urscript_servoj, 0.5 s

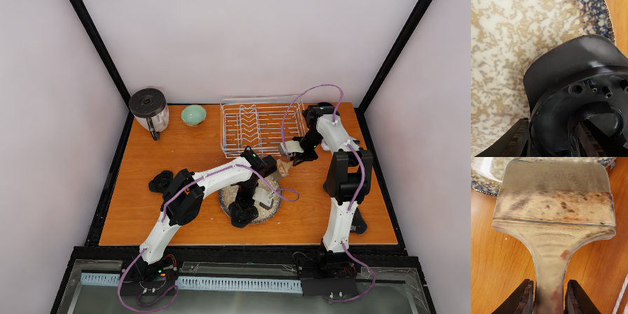R joints 1 117 101 -79 -19 -103, 368 -232 108, -12 32 -94, 96 27 -3, 18. L joints -56 130 110 -80 6 53, 214 -32 51, -18 9 -98, -94 29 20, 29. Camera -155 -12 967, 54 1 -84, -1 -100 -2
servoj([0.0221, 2.0499, 1.7617, -1.3846, -0.3309, -1.8050]) # right
rq_move(203) # right
servoj([-0.9727, 2.2770, 1.9262, -1.3964, 0.0968, 0.9199]) # left
rq_move(171) # left

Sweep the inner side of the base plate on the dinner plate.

rq_move(255) # right
servoj([-0.9810, 2.2700, 1.8173, -1.2725, 0.0662, 0.9015]) # left
rq_move(255) # left
